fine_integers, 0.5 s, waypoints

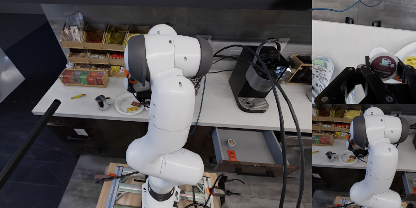R 472 135 86, -4 0 -100, -13 99 0, 45. Camera -204 2 852, 67 8 -74, 12 -99 0
47152,13535,8644,2012,-30991,8,4480

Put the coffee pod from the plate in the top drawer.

38567,-5293,8135,1804,-31398,31,423
